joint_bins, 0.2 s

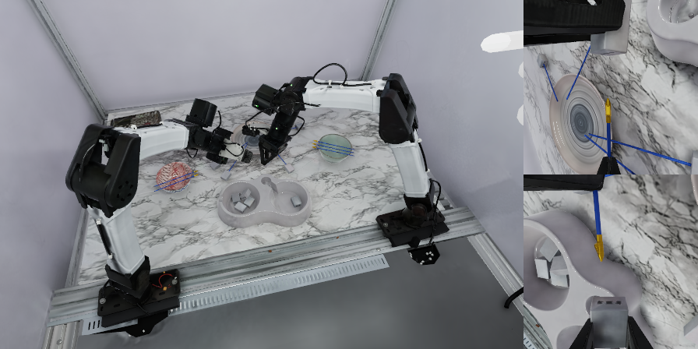R joints 47 124 107 -61 -21 9, 273 -15 103, -13 38 -91, 62 -69 -38, 23. L joints -36 107 71 -18 25 95, 334 65 101, 19 -66 -73, -57 53 -63, 1. Camera -263 151 768, 58 -16 -80, -27 -96 0

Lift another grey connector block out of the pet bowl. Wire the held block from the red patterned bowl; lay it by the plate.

128 128 129 128 128 128 26 125 128 128 128 128 128 0
